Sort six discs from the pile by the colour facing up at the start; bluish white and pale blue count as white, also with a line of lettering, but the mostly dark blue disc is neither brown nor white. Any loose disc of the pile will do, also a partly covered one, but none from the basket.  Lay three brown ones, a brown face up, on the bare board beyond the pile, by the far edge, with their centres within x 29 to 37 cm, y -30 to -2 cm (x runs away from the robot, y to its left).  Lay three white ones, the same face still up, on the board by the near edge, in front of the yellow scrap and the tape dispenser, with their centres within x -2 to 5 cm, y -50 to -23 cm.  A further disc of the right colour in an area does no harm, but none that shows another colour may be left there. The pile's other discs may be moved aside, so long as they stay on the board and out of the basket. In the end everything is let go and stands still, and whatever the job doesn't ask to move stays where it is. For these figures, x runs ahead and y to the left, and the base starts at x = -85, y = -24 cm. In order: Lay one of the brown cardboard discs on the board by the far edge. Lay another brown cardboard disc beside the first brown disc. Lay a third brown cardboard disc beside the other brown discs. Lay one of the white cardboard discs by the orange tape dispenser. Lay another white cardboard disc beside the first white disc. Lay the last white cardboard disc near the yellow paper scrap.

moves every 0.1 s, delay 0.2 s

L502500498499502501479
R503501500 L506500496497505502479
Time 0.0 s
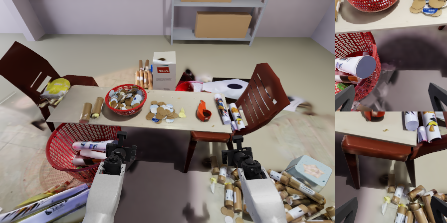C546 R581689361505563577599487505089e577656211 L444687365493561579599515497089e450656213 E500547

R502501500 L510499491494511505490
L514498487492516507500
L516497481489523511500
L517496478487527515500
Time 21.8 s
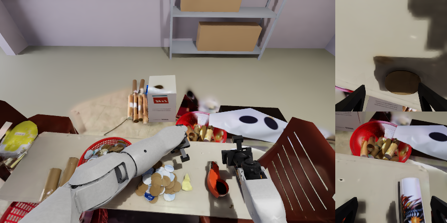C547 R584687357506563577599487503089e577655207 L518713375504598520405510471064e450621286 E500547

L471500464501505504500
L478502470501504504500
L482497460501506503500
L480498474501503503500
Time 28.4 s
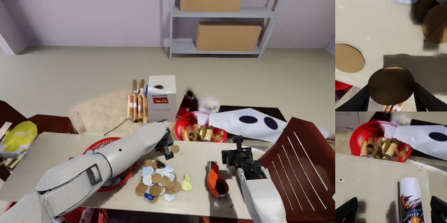C547 R584687357506563577599487503089e577655207 L496711377502599513409507460053e437620285 E500547

L504519502
L501518500
L501511500
L501506501
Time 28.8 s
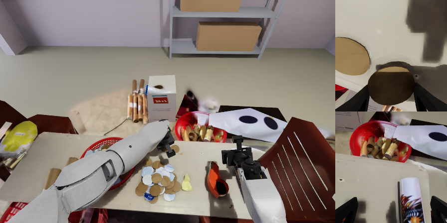C547 R584687357506563577599487503089e577655207 L498718380503599513409508458053e445620286 E500547

L501502501501500500514
L501500501501500500510
L500500501500500500506
hold
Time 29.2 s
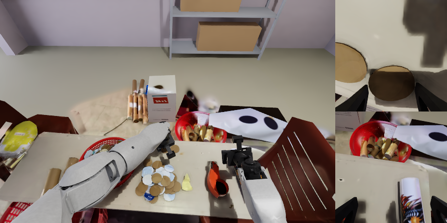C547 R584687357506563577599487503089e577655207 L498719379503599513409508458060e447621286 E500547

hold
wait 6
L500495500
L500490500
L499479495501498500500
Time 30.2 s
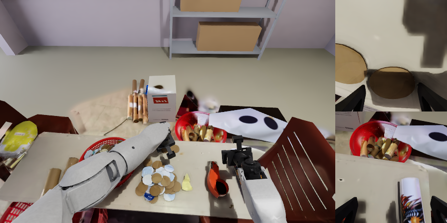C547 R584687357506563577599487503089e577655207 L498719379503599513409508459063e446621286 E500547

L496471491501496500500
L487477474501485499500
L485491476501485499500
L485501459499482498500
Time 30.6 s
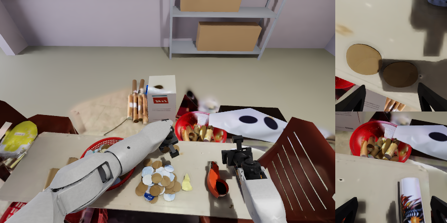C547 R584687357506563577599487503089e577655207 L501710377503599515412509454063e440621284 E500547

L482501445499472499500
L489495432501468497500
L483498435500470498500
L482500438500472498500
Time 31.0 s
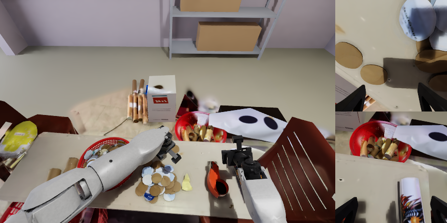C547 R584687357506563577599487503089e577655207 L496705359499598518437514424063e425627271 E500547

L485499447500475499500
L488498452500478499500
L491503466500484499500
L492507475500488499500
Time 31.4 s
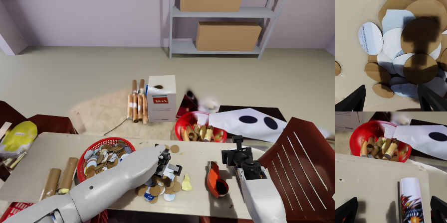C547 R584687357506563577599487503089e577655207 L491704337494598518470515406063e415632257 E500547

L491515489500493500500e503511480
L493518497e508512485
L498516498
L504510497
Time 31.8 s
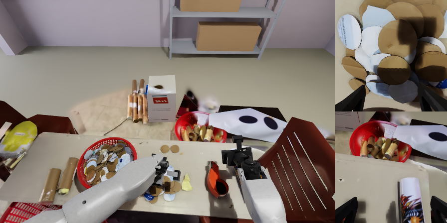C547 R584687357506563577599487503089e577655207 L486708333492598519481517403063e414635250 E500547

L504503499
hold
hold
hold
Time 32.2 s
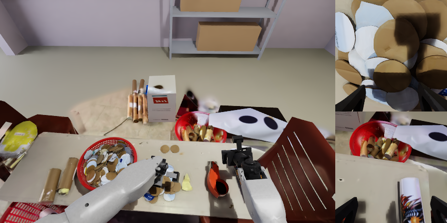C547 R584687357506563577599487503089e577655207 L488711332493598518481516403063e415637248 E500547

L499506499
L500511500
L501513499
L503512498
L503508499
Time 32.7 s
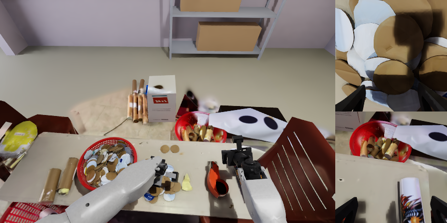C547 R584687357506563577599487503089e577655207 L487713333492598518480517403063e416637248 E500547

L502506499e507506493
L502503499e506505493
L502502497
L502501497
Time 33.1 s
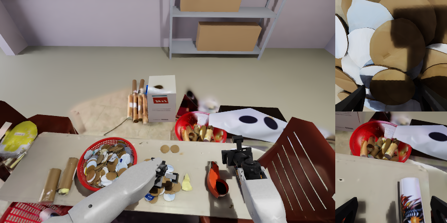C547 R584687357506563577599487503089e577655207 L487716334493598519480517403063e418638247 E500547

hold
L502500499499501499482
L502500499499501499482
L501500499500500500492
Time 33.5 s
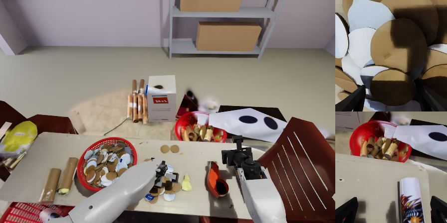C547 R584687357506563577599487503089e577655207 L487716334493598518480517403058e418639246 E500547

L500500499500500500494
L500500500500500500494
L500500500500500500494
L500497499500500500504
L501494499
L500487498
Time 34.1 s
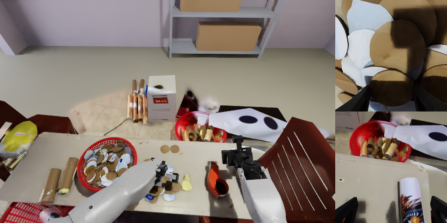C547 R584687357506563577599487503089e577655207 L487716333493598518480516403052e418639246 E500547

L500482498
L499487500
L495495503e499501497
L495500502e501502496
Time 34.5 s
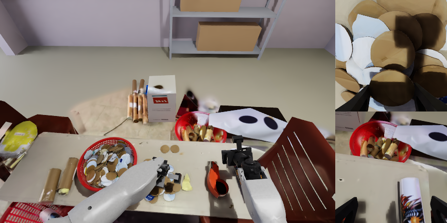C547 R584687357506563577599487503089e577655207 L490711331495598517480516403052e418639246 E500547

L498502498
L498501499
L498500500
hold
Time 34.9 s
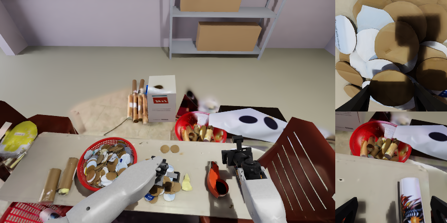C547 R584687357506563577599487503089e577655207 L488710332494598518480516403052e417639246 E500547

L499499505
L498497509
L496495523500501500500
L495492535500503500500
L494492550499512500500
L494492560498521499500
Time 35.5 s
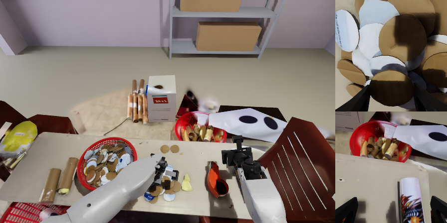C547 R584687357506563577599487503089e577655207 L487711336493598517478515404052e418638249 E500547

L492493563497522500500
L492493562498520500500
L495494556499518499500
L498496548498517499500
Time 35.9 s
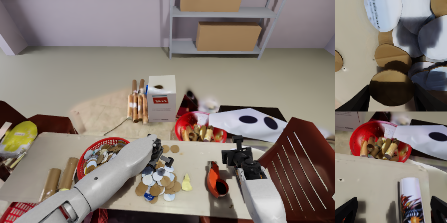C547 R584687357506563577599487503089e577655207 L483710358498599513452510413052e423632263 E500547

L498502538498515500500
L499504534498514500500
L501512522499508500500
L502518512
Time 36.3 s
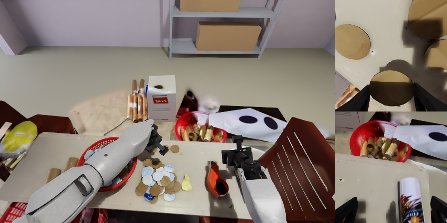C547 R584687357506563577599487503089e577655207 L481710375501600510432508427052e432626276 E500547

L503520503
L503520498
L502512500
L502507500
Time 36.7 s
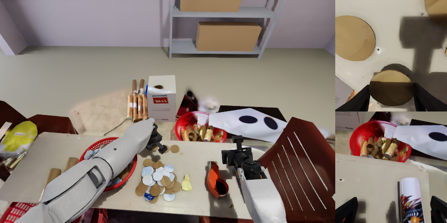C547 R584687357506563577599487503089e577655207 L481717380502600509429508430052e439624281 E500547

L502503500500500500514
L502501500500500500510
L502500501500500500506
hold
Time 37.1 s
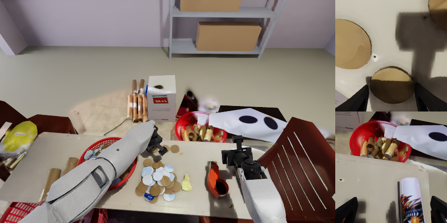C547 R584687357506563577599487503089e577655207 L481720379502600509429507430062e441625281 E500547

hold
hold
hold
hold
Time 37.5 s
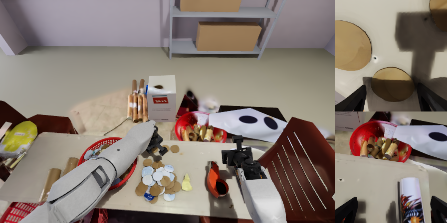C547 R584687357506563577599487503089e577655207 L481720379502600509429507430062e441625281 E500547

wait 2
L500495500
L500490500
L499479494501500500505
L496471488501500500505
L489477471501503502500
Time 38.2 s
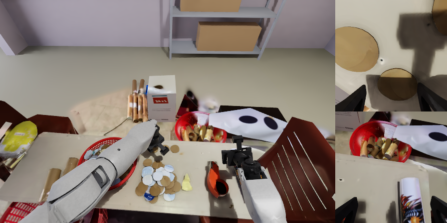C547 R584687357506563577599487503089e577655207 L484717379502600509428508431063e440625281 E500547

L486492473501502503500
L487498459501504503500
L487498444501506505500
L494495432502509504500
